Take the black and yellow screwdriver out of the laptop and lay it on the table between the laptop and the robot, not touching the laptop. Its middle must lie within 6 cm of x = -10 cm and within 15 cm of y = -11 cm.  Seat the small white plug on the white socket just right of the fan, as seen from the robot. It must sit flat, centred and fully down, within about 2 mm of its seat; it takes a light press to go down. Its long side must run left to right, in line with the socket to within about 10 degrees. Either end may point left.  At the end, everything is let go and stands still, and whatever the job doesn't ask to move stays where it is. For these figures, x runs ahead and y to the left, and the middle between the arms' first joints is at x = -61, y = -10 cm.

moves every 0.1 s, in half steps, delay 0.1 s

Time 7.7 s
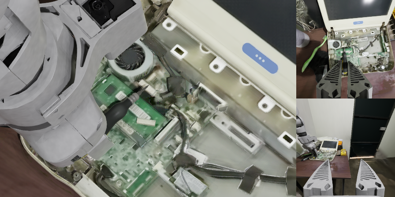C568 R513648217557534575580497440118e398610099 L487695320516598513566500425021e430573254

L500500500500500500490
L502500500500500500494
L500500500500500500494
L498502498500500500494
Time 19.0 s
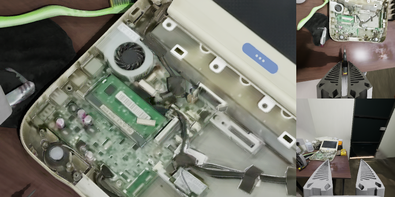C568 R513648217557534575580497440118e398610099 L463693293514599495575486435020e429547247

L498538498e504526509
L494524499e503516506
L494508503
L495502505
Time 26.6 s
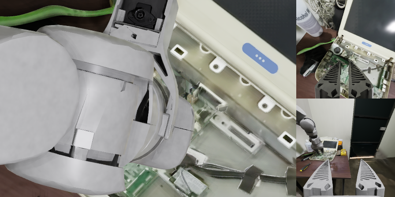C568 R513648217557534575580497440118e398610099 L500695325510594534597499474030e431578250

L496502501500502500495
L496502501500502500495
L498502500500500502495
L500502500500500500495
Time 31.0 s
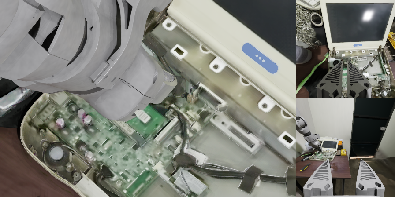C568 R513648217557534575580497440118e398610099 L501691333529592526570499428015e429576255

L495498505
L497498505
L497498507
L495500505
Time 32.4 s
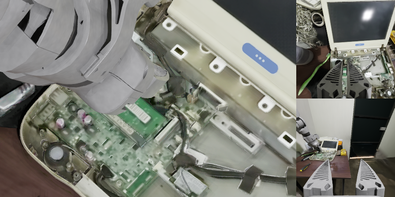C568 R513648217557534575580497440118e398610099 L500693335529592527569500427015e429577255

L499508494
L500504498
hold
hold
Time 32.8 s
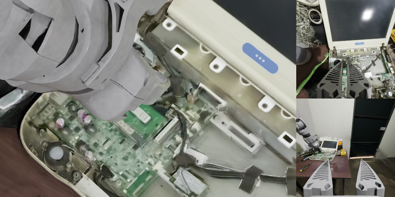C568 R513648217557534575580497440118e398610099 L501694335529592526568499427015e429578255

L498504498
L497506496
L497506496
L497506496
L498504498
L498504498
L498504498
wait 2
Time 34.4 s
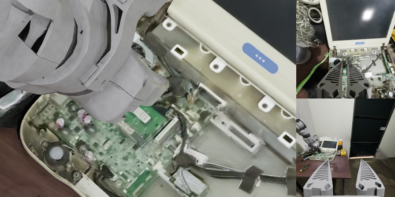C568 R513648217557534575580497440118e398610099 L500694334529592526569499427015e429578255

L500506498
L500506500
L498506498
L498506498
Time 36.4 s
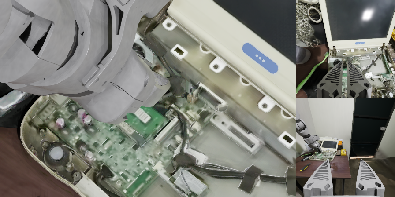C568 R513648217557534575580497440118e398610099 L500695334529592526569499427015e429579255

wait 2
L500500498
hold
L500498498
L500500498
L500502498
L500504498
L500506498
L500506498
L500508498
L500506498
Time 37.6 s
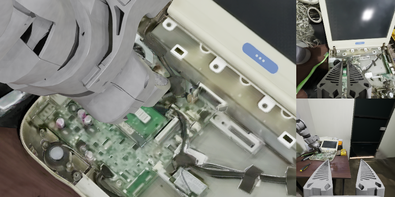C568 R513648217557534575580497440118e398610099 L500695334529592526569499427015e429579255

L500506498
L500506498
L500506498
L500506498
L500506498
L500506498
L500506498
L500506498
L500506498
L500506498
L500506498
L500506498
L500506498
L500504498
L500504498
hold
L500502498
hold
L500500498
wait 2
L500500498
hold
L500502498
L500504498
L500504498
L500506498
L500506498
L500506498
L500506498
L500506498
L500506498
L500506498
L500506498
L500506498
L500506498
L500506498
L500506498
L500506498
L500506498
L500506498
L500504498
hold
L500502498
hold
L500502498
L500500498
hold
L500500498
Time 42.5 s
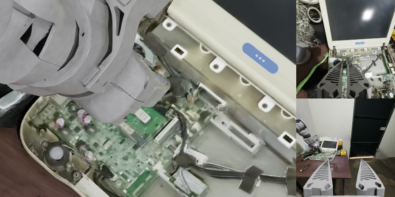C568 R513648217557534575580497440118e398610099 L500695334529592527569499427015e429579255

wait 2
L500502498
L500504498
L500504498
L500506498
L500506498
L500506498
L500506498
L500506498
L500506498
L500506498
L500506498
L500506498
L500506498
L500506498
L500506498
L500506498
L500506498
L500504498
hold
L500502498
hold
L500502498
L500500498
hold
L502498498
L500500498
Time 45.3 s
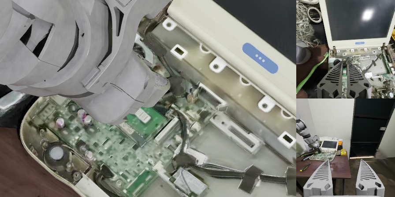C568 R513648217557534575580497440118e398610099 L500695334529592527569499427015e429578255

L500502498
L502502498
L502504498
L500506498
L500506498
L502506498
L502506498
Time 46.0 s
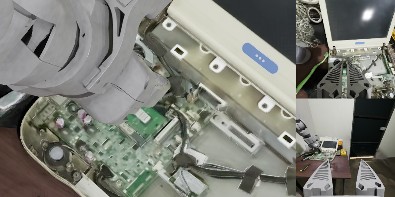C568 R513648217557534575580497440118e398610099 L500695334529592527569500427015e429579255

L500506498
L500506498
L502506498
L500506498
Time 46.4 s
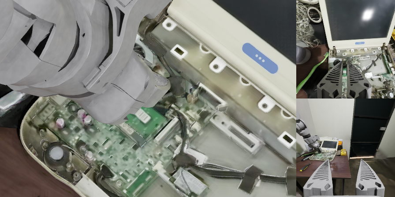C568 R513648217557534575580497440118e398610099 L500695334529592527569499427015e429579255

L500506498
L502506498
L500506498
L500506498
L502506498
L500506498
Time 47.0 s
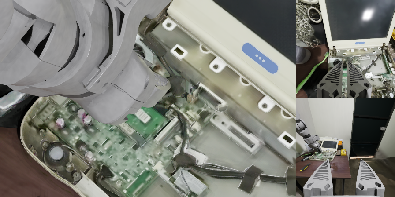C568 R513648217557534575580497440118e398610099 L500695334529592527569499427015e429579255

L500506498
L500506498
L500508498
L500508498
L500510500
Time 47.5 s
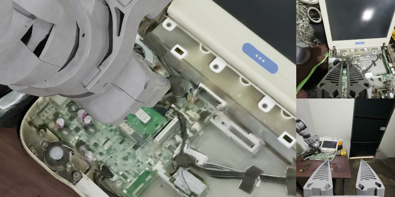C568 R513648217557534575580497440118e398610099 L500695334529592527569499427015e429579255

L500508500
L502510500
L500510498
L500510500e501508496
L500510500
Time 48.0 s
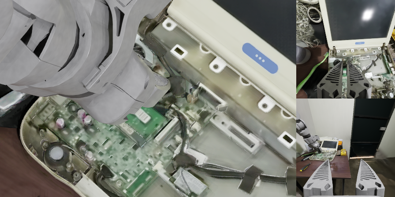C568 R513648217557534575580497440118e398610099 L500695334529592527569499427015e429579255

L502510498
L502508500
L500510500
L500510500
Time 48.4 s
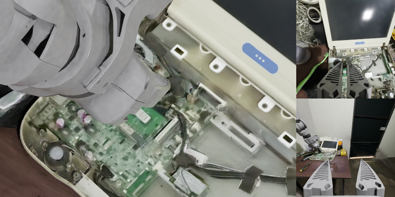C568 R513648217557534575580497440118e398610099 L500695334529592527569500427015e429579255

L500508498
L502508498
L500510500
L500510500
L500508500
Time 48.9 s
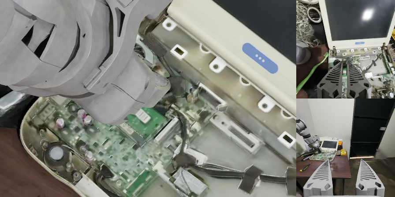C568 R513648217557534575580497440118e398610099 L500695334529592527569500427015e429579255

L500510500
L502508498
L500506500
L500502500
L500498500
L500496500
L500496500502500500500
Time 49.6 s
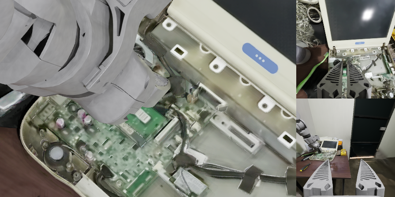C568 R513648217557534575580497440118e398610099 L500695334529592527569499427015e429579255

L500496500
L500496500504500499500
hold
hold
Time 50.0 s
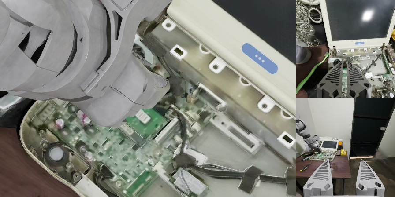C568 R513648217557534575580497440118e398610099 L500695334530591528569500428015e430576254

hold
L498500500504500501500
hold
hold
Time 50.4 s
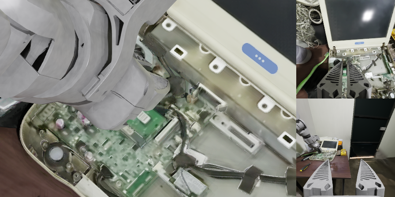C568 R513648217557534575580497440118e398610099 L500695334529591529569501427015e430575253

L502498500
hold
L500498498504500499500
hold
hold
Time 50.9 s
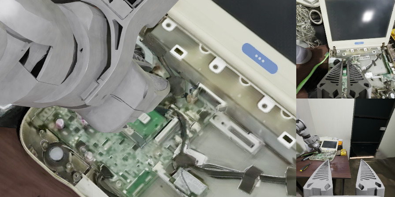C568 R513648217557534575580497440118e398610099 L500694334529591530569502428015e430573253

hold
hold
L500500500504500499500
hold
hold
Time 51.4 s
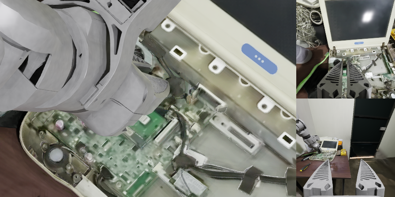C568 R513648217557534575580497440118e398610099 L500694334530590532569503428015e431572252

hold
hold
hold
L500500500
L500500498
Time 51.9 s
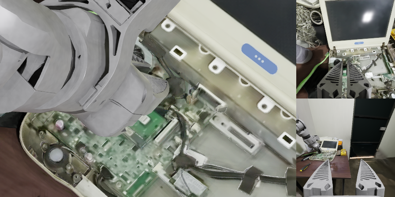C568 R513648217557534575580497440118e398610099 L500694334530590532569503428015e431571252

L500502498
L500504500
L500504500
L500506498
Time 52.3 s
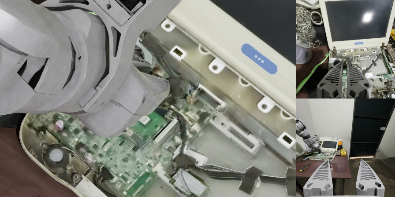C568 R513648217557534575580497440118e398610099 L500694334530590532569503428015e431571252

L498508498
L498508498
L500508498
L500508498
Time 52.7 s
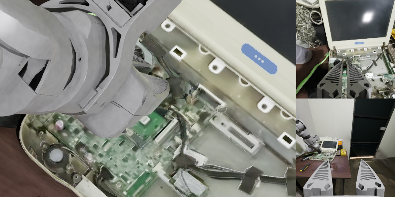C568 R513648217557534575580497440118e398610099 L500695334530590532569503428015e431571252

L500506498
L500506498
L500506498
L500504498
L500504498
L500506498
L500506498
L500504498
L500504498
L499506496
L500506498
L500504498
L500504498
L500502498
L502498500
L502498500
L500498500
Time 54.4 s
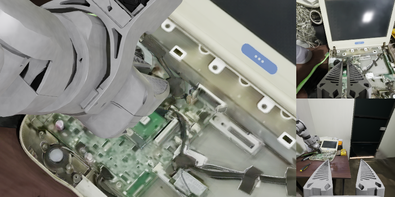C568 R513648217557534575580497440118e398610099 L500695334529590532569503428015e431572252

hold
L502500498500498500500
L502500498
hold
hold
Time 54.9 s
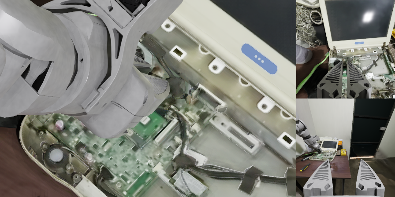C568 R513648217557534575580497440118e398610099 L500695334529590533569504428015e431572252

L500500500500496500500
hold
hold
hold
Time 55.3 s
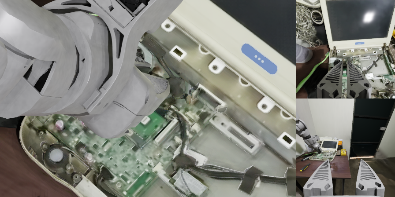C568 R513648217557534575580497440118e398610099 L500695334529590533570504429015e431572252

L500500500502498502500
hold
L500500500500498500500
hold
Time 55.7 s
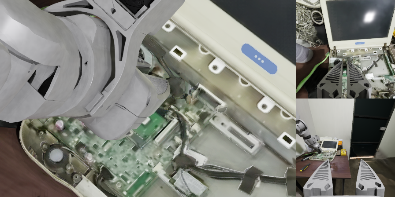C568 R513648217557534575580497440118e398610099 L500695334528590534571505429015e431572252

L500500500500496500500
hold
hold
hold
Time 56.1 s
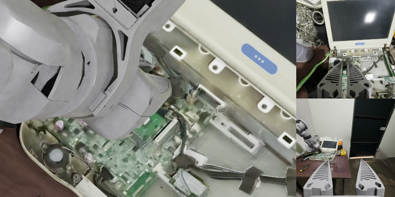C568 R513648217557534575580497440118e398610099 L501694334528590534572505430015e431572252

L498502498500498502500
L498504498
L498506498
L498508498
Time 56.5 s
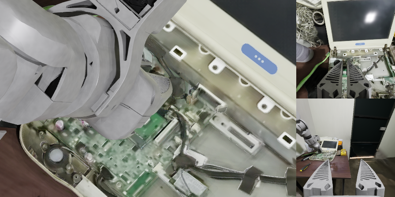C568 R513648217557534575580497440118e398610099 L501694334527590535572505431015e431572252

L498508498
L498506498
L498506498
L497506496
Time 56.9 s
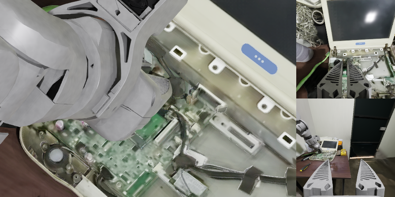C568 R513648217557534575580497440118e398610099 L501695334527590535572505431015e431573252

L500506498
L498506498
L498506498
L500506498
L500506498
L498506498
L498506498
L500506498
L500506498
L498506498
L498506498
L500506498
L500506498
L498506498
L498506498
L498506498
L498506498
L500506498500498500500
L500506498
L498506498502500502500
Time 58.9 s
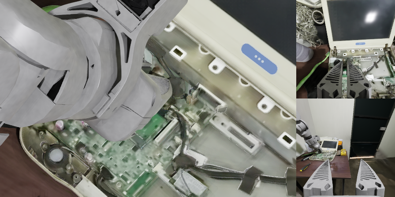C568 R513648217557534575580497440118e398610099 L501695334527590535572505431015e431573251

L498506498
L498506498
L498506498
L500500500
